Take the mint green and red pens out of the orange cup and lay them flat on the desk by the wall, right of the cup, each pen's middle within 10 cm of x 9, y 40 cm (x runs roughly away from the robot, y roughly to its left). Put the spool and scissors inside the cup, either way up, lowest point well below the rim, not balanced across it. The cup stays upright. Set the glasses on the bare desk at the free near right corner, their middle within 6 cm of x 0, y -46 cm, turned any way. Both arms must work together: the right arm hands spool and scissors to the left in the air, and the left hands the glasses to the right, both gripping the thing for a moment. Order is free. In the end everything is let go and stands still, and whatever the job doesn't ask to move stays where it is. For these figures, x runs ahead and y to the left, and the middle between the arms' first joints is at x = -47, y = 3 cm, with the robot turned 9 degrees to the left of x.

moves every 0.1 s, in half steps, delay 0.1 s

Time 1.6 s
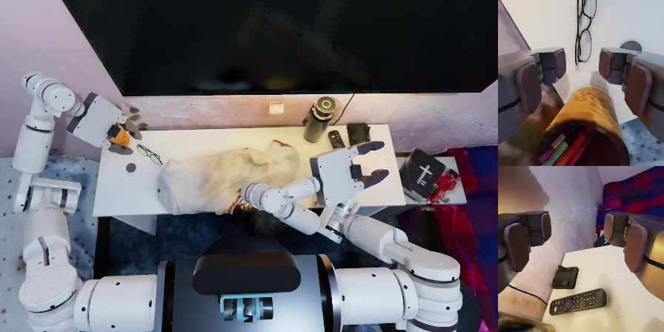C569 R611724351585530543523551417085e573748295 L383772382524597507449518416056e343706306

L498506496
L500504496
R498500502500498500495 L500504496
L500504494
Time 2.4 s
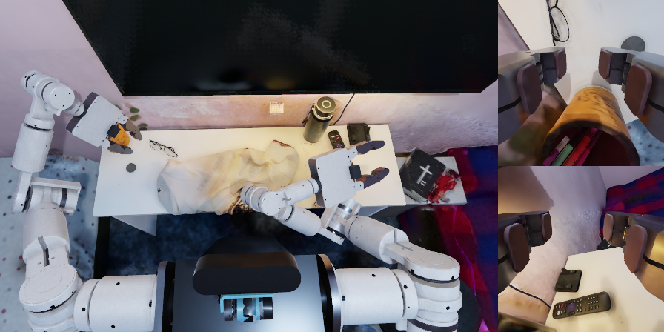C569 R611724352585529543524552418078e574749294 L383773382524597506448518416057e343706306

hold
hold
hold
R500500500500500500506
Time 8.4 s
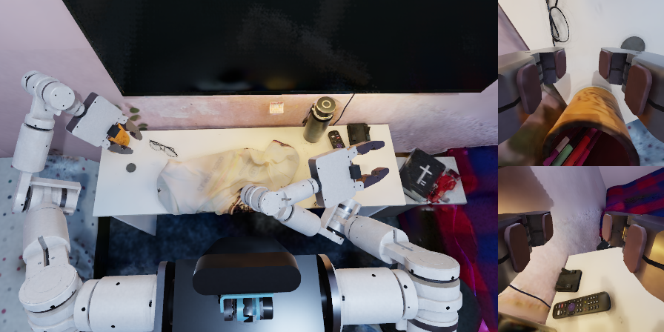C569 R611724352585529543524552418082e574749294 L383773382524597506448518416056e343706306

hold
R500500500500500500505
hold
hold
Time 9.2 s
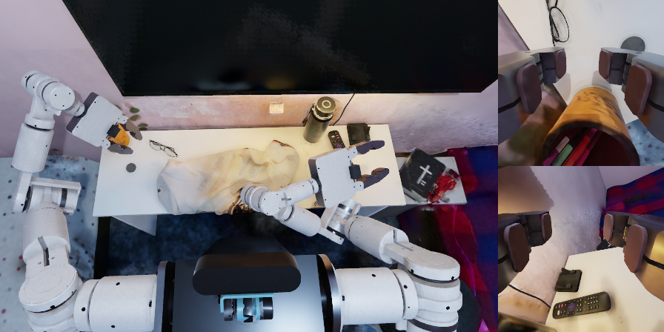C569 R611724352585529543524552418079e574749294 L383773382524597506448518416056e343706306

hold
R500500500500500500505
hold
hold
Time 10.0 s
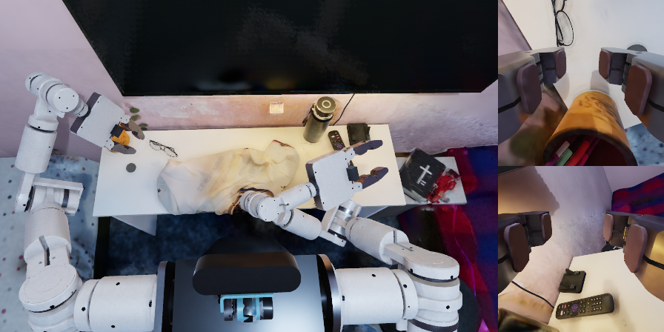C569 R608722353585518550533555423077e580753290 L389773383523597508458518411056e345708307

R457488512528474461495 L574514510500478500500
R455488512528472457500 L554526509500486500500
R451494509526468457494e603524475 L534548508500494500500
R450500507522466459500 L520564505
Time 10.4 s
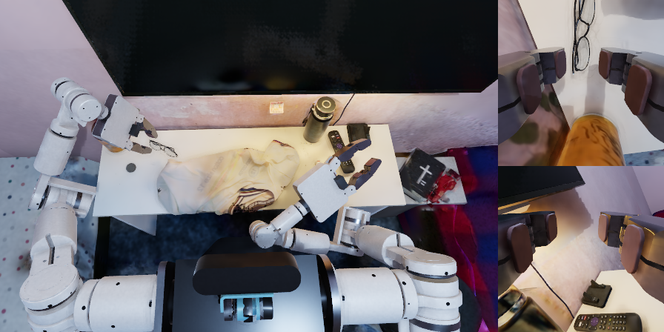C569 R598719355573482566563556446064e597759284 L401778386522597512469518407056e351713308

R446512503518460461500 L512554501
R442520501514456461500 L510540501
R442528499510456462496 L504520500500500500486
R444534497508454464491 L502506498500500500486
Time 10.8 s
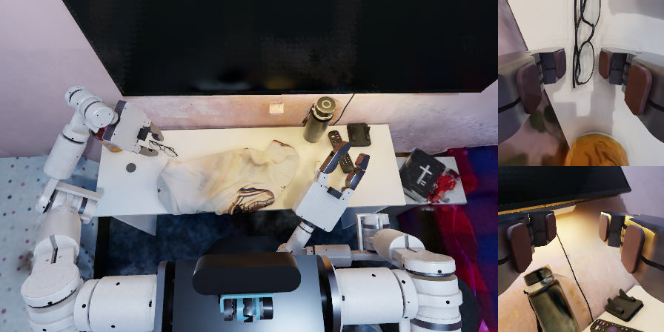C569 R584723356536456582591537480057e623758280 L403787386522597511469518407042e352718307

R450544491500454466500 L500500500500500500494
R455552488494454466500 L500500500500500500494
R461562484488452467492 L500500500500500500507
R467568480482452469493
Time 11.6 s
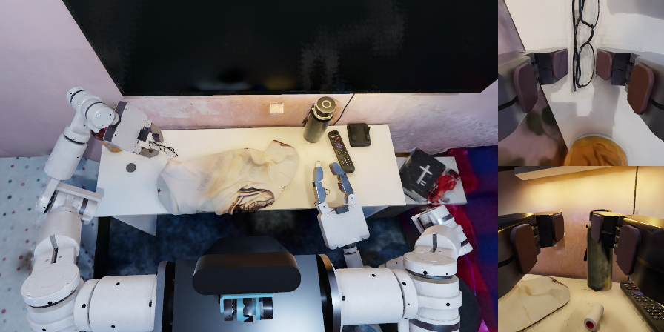C569 R569751347460482590591501541045e671725284 L403786386522597511469518407035e352716308

R510570464461468474493 L502440492494498492500
R514566465461470474500 L509416484493494486500
R495548478467472476511 L519412477491494479500
R477532489473472479500 L530420470487494477500
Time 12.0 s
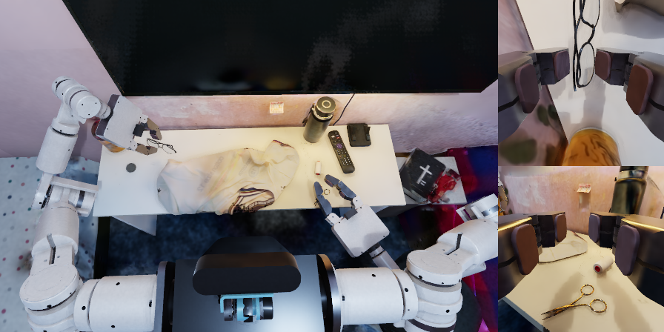C569 R568764340441512580580499559024e684699284 L406772382532595506472515405035e352712310

R446502507483472485512 L550448461485492477500
R423482522493472490500 L570470456487492475500
R396466531496470492506 L589490443484494471500
R384460534498468494500 L599498437482492469500
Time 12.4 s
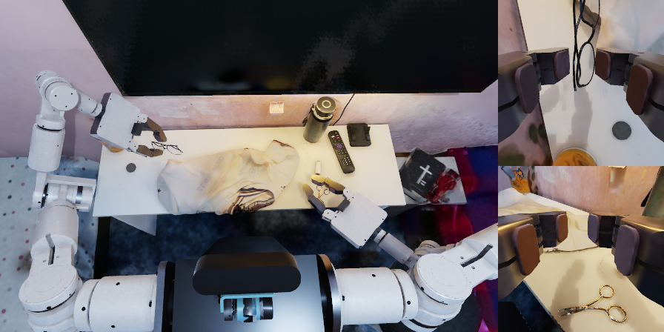C569 R553764343428525564566500575038e686676288 L419764372549587498481509402035e352714309

R372458529500464492500 L595502437484492471500
R370458529500464492508 L589502441484494471500
R372460529498466492500 L562502459489496479500
R374462529498468492500 L537502474493496490500
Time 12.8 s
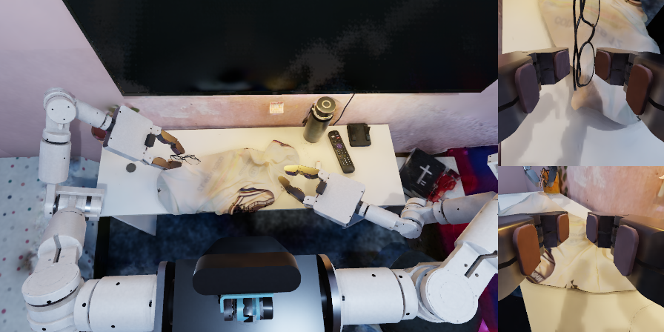C569 R524756349414531541543500590037e666656311 L437764360565575491487500401035e355724304

R372464527496470492507 L517502487496498496500
R371470521495474488500e362404563 L506502496
R369474517493478484511
R369478511491482481512
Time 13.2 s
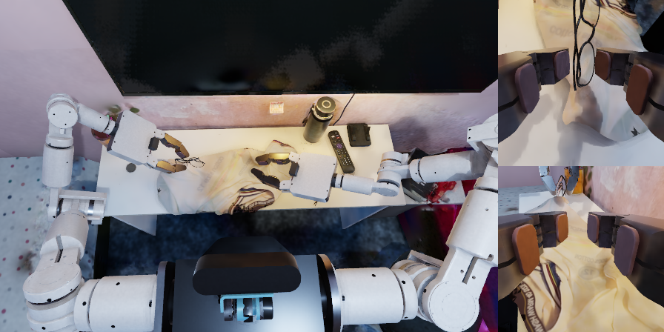C569 R498751353413542524528505596045e637637321 L439764359566574491487499401035e356726303

R367482509491486479510
R366486505489488477512
R374488501489488477510
R382490502491488478509
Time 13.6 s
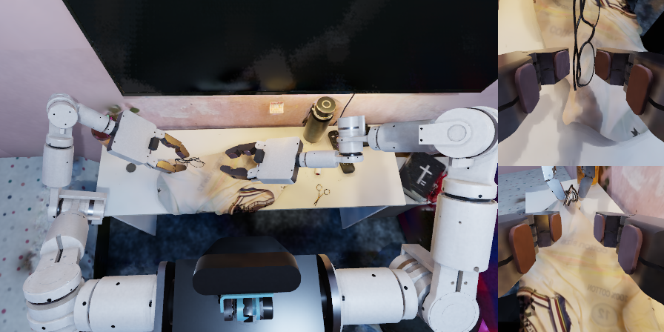C569 R471748355418557512523512597060e601619317 L439764359566574491487499401035e356726303

R418498502495492482505
R448500499501494488506
R478500499500496494500e477498489
R494498502500498498506e508502504
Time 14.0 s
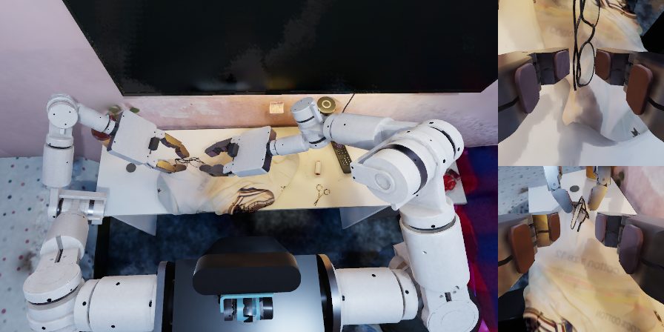C569 R462748355423563508520511597064e579613309 L439764359566574491487499401035e356726303

hold
hold
R500500500500500500506
hold
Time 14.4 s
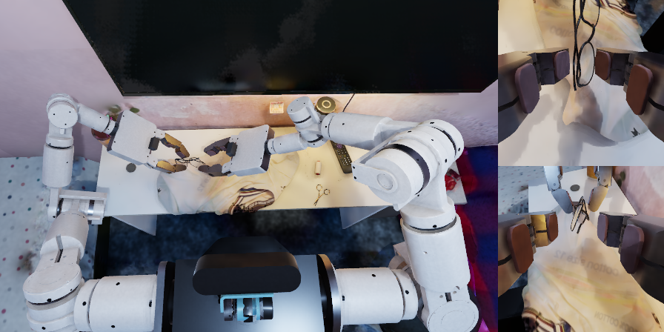C569 R462748355423563508520511597060e579613309 L439764359566574491487499401035e356726303

hold
R500502500500500500506
hold
hold
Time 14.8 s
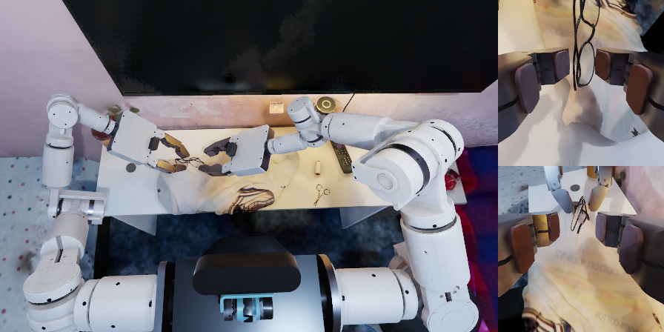C569 R462749355423563508520512597061e579613309 L439764359566574491487499401035e356726303

hold
hold
hold
hold
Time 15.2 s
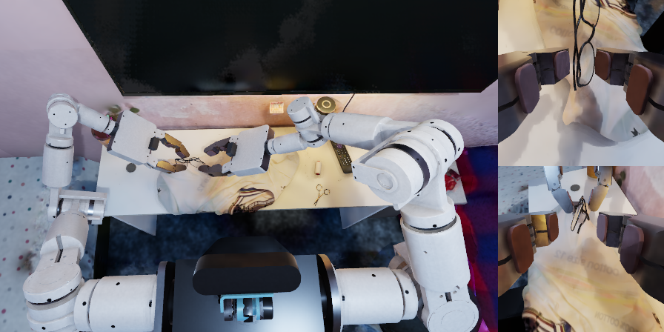C569 R462749355423563508520512597061e579613309 L439764359566574491487499401035e356726303

hold
R500498500500500500505
hold
hold
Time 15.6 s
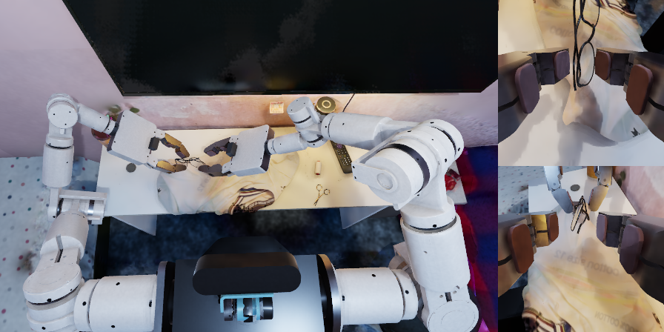C569 R462749355423563508520512597058e579613309 L439764359566574491487499401035e356726303

R500500500500500500507
hold
hold
R500500500500500500506
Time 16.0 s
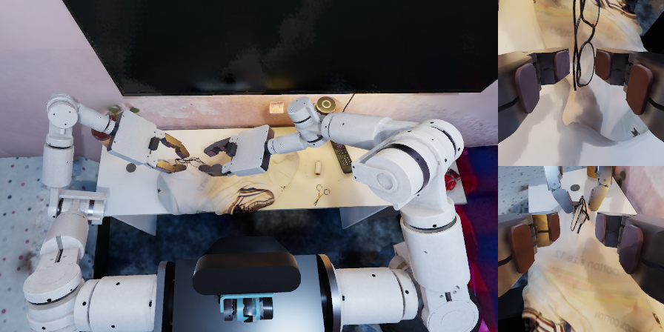C569 R462749355423563508520512597065e579613309 L439764359566574491487499401035e356726303

hold
hold
hold
hold
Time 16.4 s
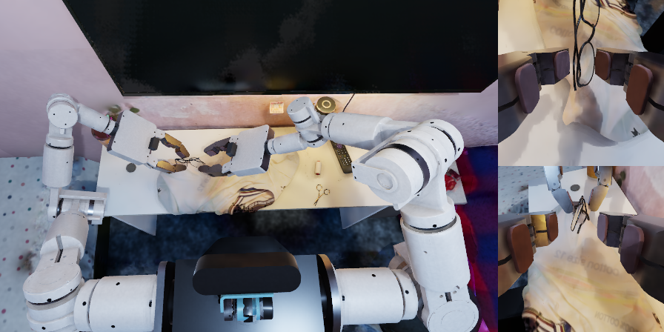C569 R462749355423563508520512597061e579613309 L439764359566574491487499401035e356726303

R500500500500500500505
hold
hold
R500500500500500500506
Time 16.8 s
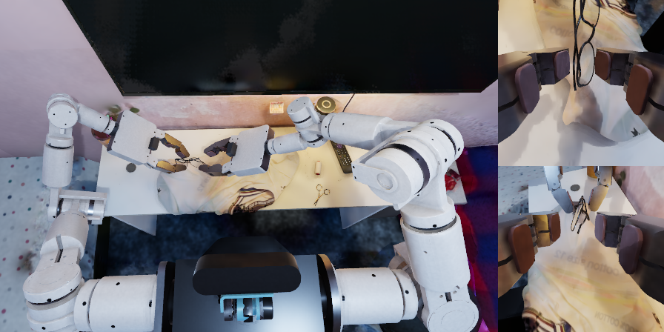C569 R462749355423563508520512597063e579613309 L439764359566574491487499401035e356726303

hold
hold
R500500500500500500505
hold
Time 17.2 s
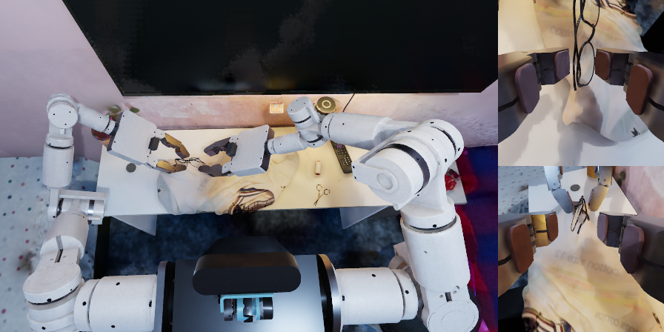C569 R462749355423563508520512597061e579613309 L439764359566574491487499401035e356726303

hold
hold
hold
R500500500500500500506
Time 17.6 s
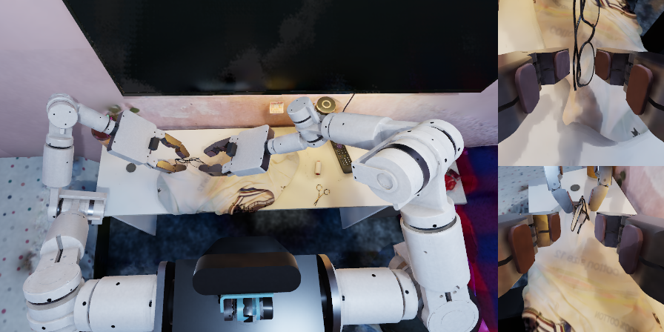C569 R462749355423563508520512597063e579613309 L439764359566574491487499401035e356726303

hold
hold
R500500500500500500507
hold
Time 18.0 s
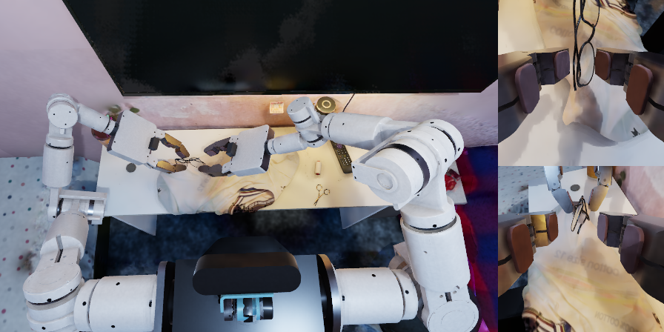C569 R462749355423563508520512597061e579613309 L439764359566574491487499401035e356726303

hold
R500500500500500500505
R488504503
R476508507
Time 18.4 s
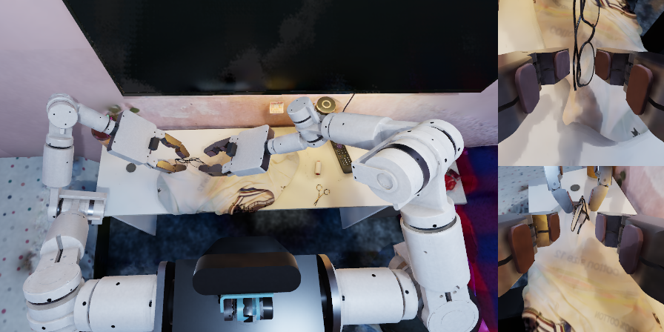C569 R460748356423563508520512597064e578615311 L439764359566574491487499401035e356726303

R462518508500500502500e497528526
R452526507e496538534
R458522502
R470520502
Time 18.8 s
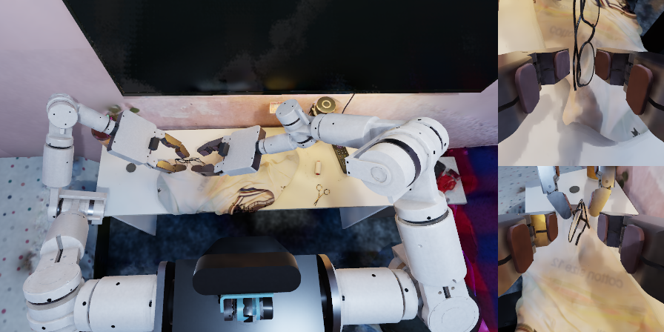C569 R452753357422562509520512597060e577619314 L439764359566574491487499401035e356726303

R484514499500500500482
R496504498500500500488e506506506
R500500500500500500510e510502505
hold
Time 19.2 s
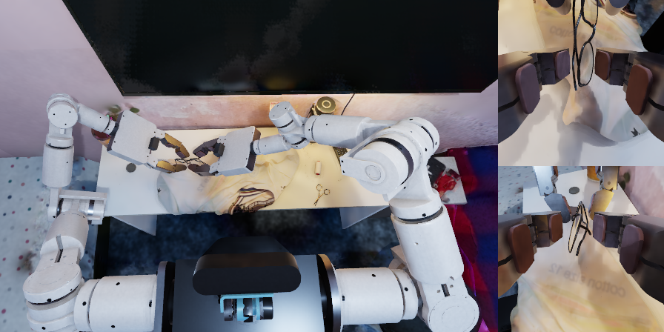C569 R450754357422562508520512597043e576621315 L439764359566574491487499401035e356726303

hold
R500500500500500500506
hold
hold
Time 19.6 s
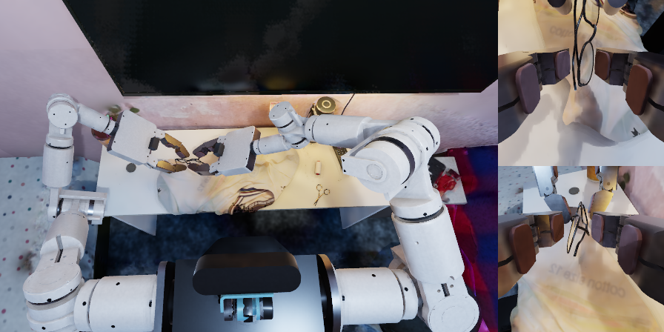C569 R450754357422562508520512597042e576621315 L439764359566574491487499401035e356726303

hold
R500500500500500500506
hold
hold
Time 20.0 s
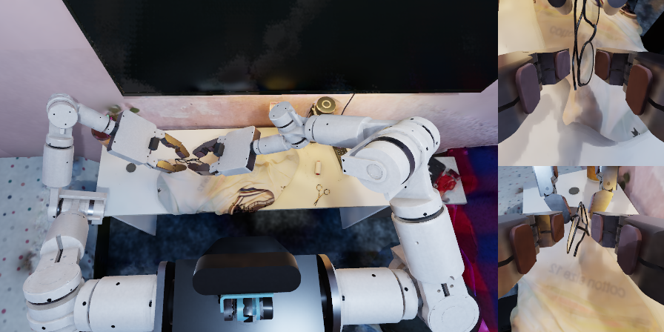C569 R450754357422562508520512597043e576621315 L439764359566574491487499401035e356726303

hold
R500500500500500500505
hold
hold
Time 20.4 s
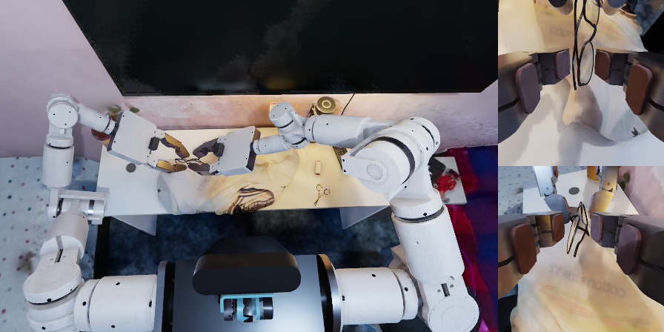C569 R450754357422562508520512597044e576621315 L439764359566574491487499401035e356726303

hold
hold
hold
hold
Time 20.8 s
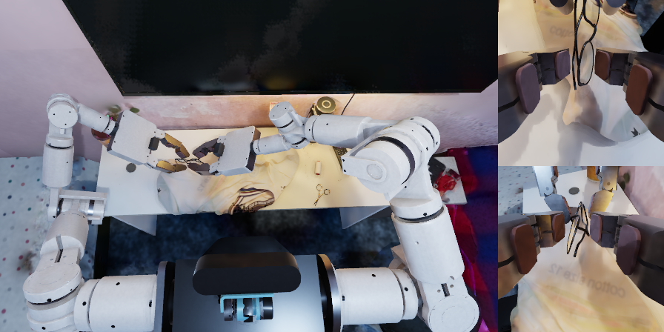C569 R450754357422562508520512597044e576621315 L439764359566574491487499401035e356726303

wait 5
R500500500500500500493
R500500500500500500493
R500500500500500500510
hold
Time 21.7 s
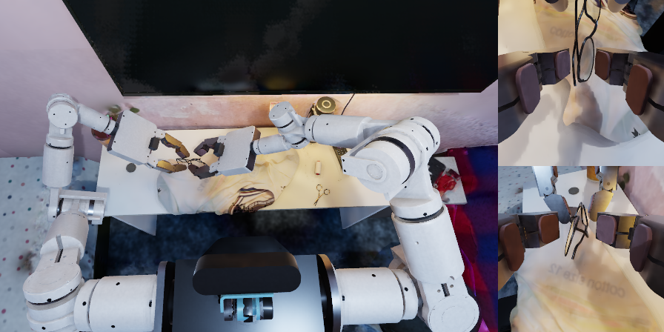C569 R450754357422562509520512597028e576621315 L439764359566574491487500401035e356726303

R502500500500500500509
hold
R500500500500500500507
hold
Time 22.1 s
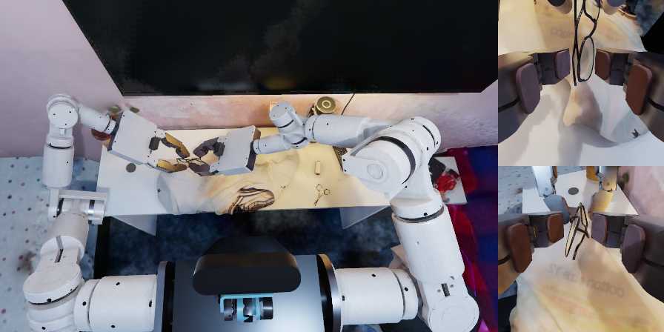C569 R450754357422562509520512597036e576621316 L439764359566574491487500401035e356727303

hold
R500500500500500500506
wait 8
L498498500500500500516
L498498500500500500516
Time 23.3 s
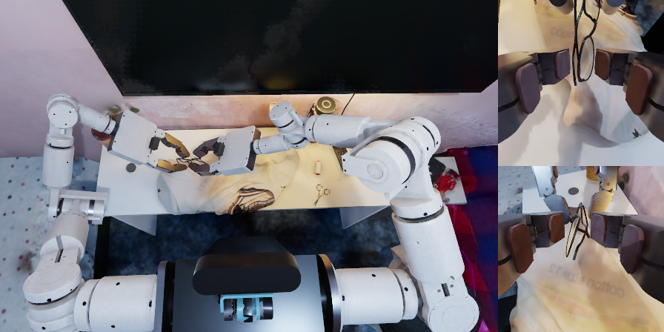C569 R450754357422562509520512597036e576621316 L439764360567574491487500401049e356726303

L496496502500500500514
Re517504511 L494492502500500500508
R516498499e535502514 L486480503
R530494496 L478470503
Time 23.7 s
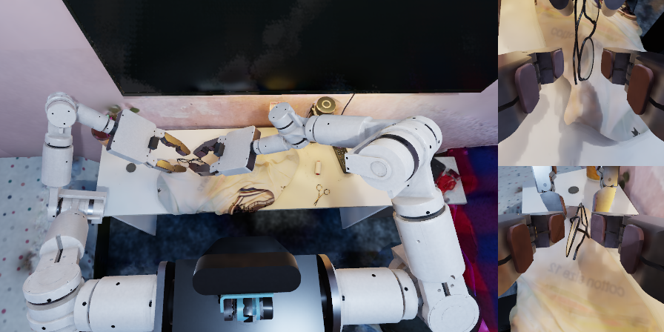C569 R453754356422562508520512597036e583621317 L437761360567574491487500401060e354723304

R568496494502502502500 L451456509500498504500
R599494489 L427446516502498508500
R619496490503506510500 L402460529503494516500
R628502497509510515500e726572544 L386482534501492524495
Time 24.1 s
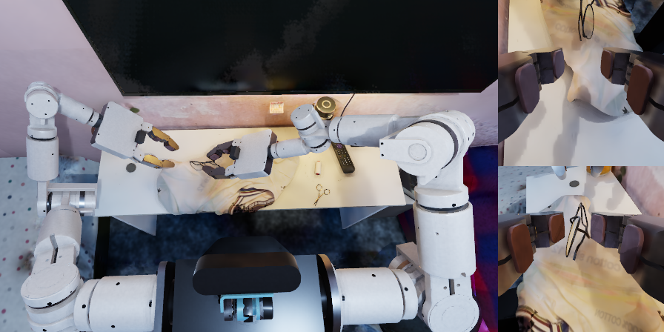C569 R474754355420559513521508598036e610627321 L421753364560580493490499401057e350714306

R633506493505512518500 L376494535501490528493
R628504495507512520500 L374496537503490528500
R632510497509512521500 L372496537503492528500
R632508499509514521500 L372496537502492530495
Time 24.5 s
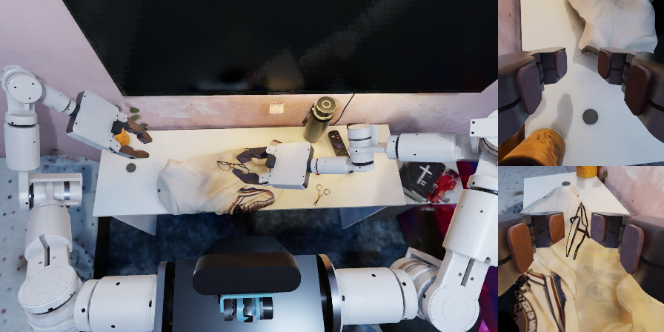C569 R501756353414546522527504596036e652647317 L394753371542591498497499400050e345701309

R634510499509514519500 L372496537502490530493
R636512499509512519500e611554404 L372498535501490528500
R636516499509512519500e581534412 L378498534501490528500
R638522499509512517500 L386496532501492526500
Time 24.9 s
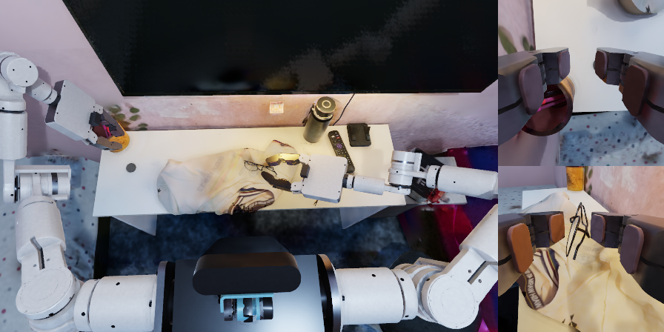C569 R524756351410532530532502595036e676660302 L370754377524597500503499400044e343692310

R636524495507512512500 L421496522501494518500
R635522493507512512500 L451498513501496512495e510492509
R635522493507512510500 L478500507e512504509
R635524491504512506500e525508447
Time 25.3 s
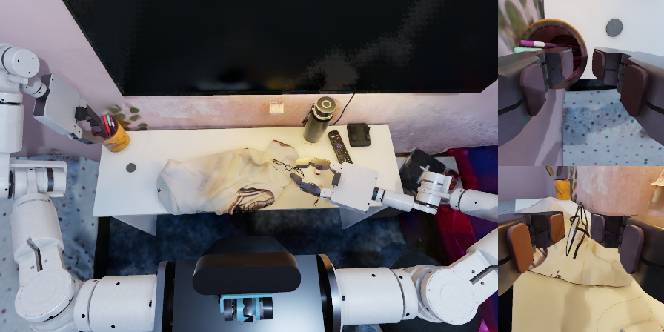C569 R555759350411520540541500591036e687665286 L358753381514599502506501400040e343688311

R633524491502512504500e519500453
R631524491502512502500
R633524491502512502500
R633526489500512500500
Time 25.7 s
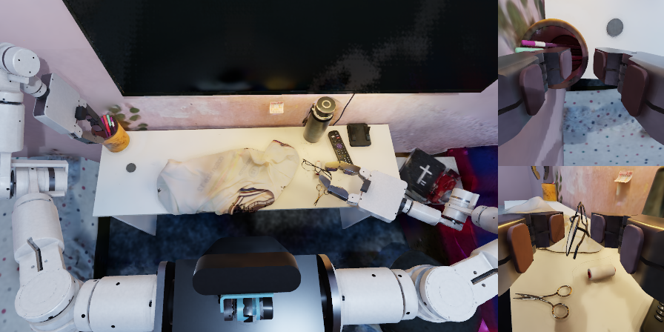C569 R579762350414516548548499588036e690667277 L358753381514599502506501400040e344688312

R631526489498512500500 Le512508507
R629524489500512502500 Le512510507
R629528487500512502500
R629530485498512500500
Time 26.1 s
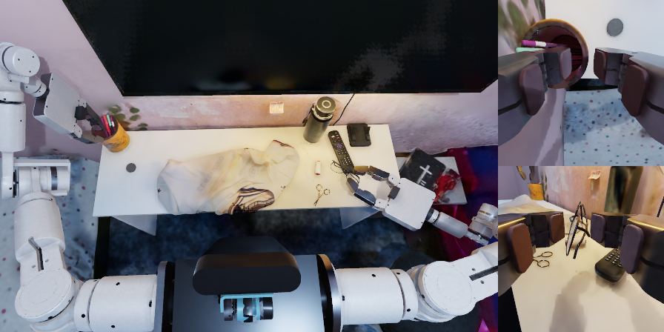C569 R610766349419514557557499582036e692671273 L358753381515599502506501400040e345689312

R625540485496512498500
R621546486494510498500
R607558484490510495500
R597562483490510491500
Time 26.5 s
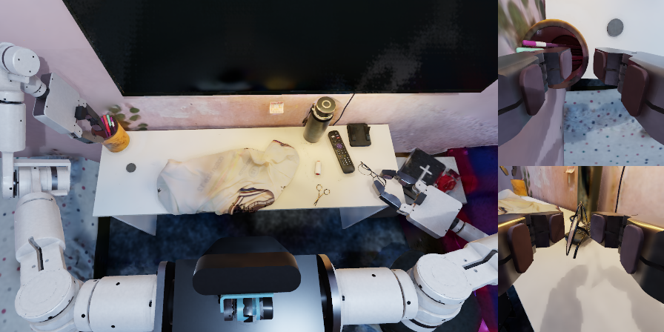C569 R636774348425517564565499576036e691678275 L358753381514599502506501400041e345689313

R567550484492506494500 Le512508507
R541536486494502496500 Le512508507
R517522489
R505512490
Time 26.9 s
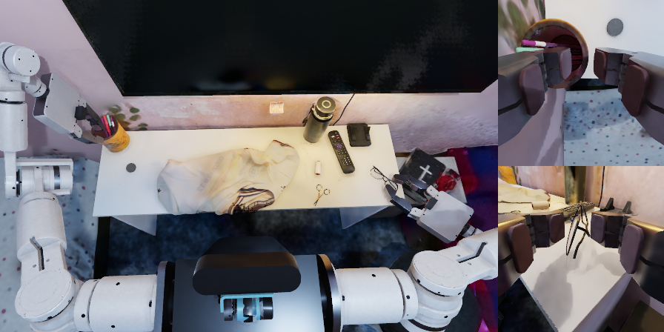C569 R643779347427520566567498574036e691682276 L358753381515599502506501400040e346690313

R498506492
R498506494
R498508494
R496508492
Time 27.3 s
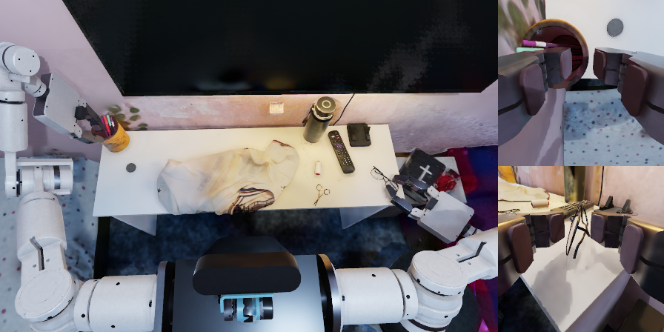C569 R643779347427520566567499574036e691683276 L358753381514599502506501400041e346690313

R498504496
hold
hold
hold
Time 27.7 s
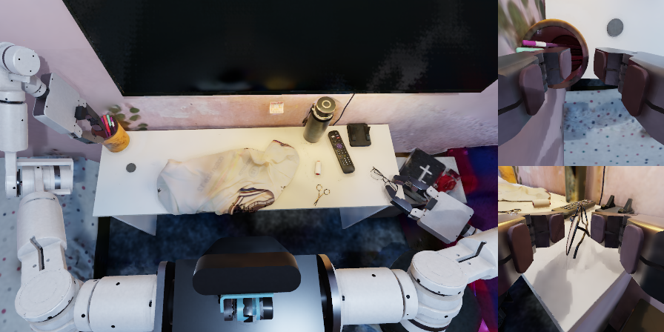C569 R643779347427520565567499575036e691683276 L358753381514599502506501400040e346690313

hold
hold
hold
hold
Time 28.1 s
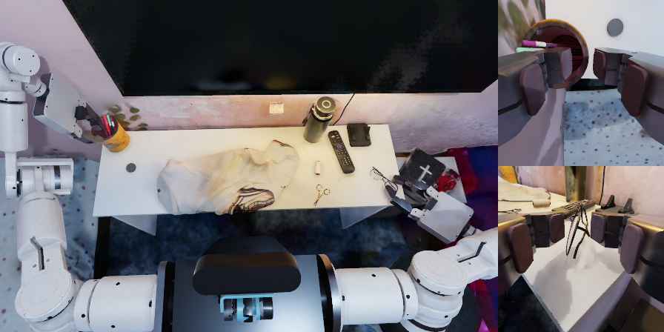C569 R643779347427520565566500575036e691683276 L358753381514599502506501400041e346690313

hold
hold
hold
hold
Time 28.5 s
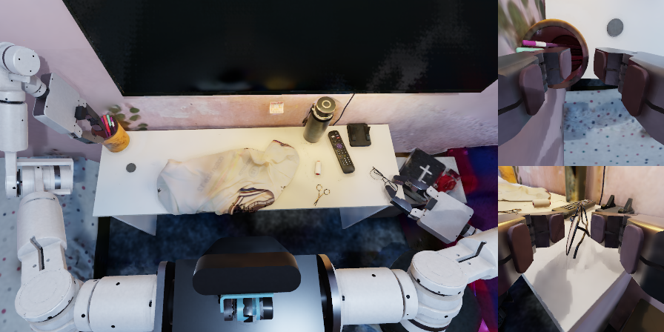C569 R643779347427520565566500575036e691683276 L358753381514599502506501400040e346690313

hold
hold
hold
hold
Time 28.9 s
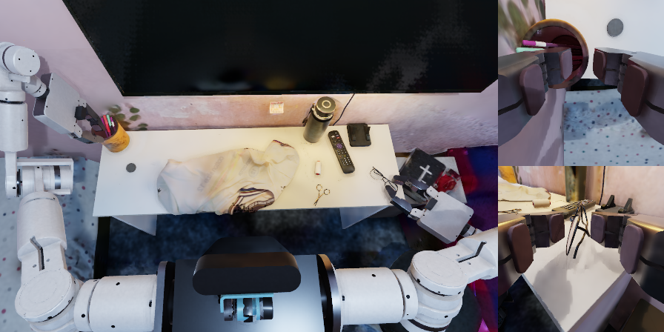C569 R643779347427520565566500575036e691683276 L358753381514599502506501400041e346690313

hold
hold
hold
hold
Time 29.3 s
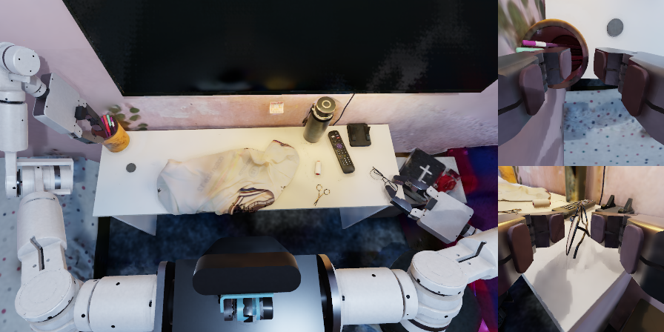C569 R643779347427520565566500575036e691683276 L358753381514599502506501400039e346690313

hold
hold
hold
hold
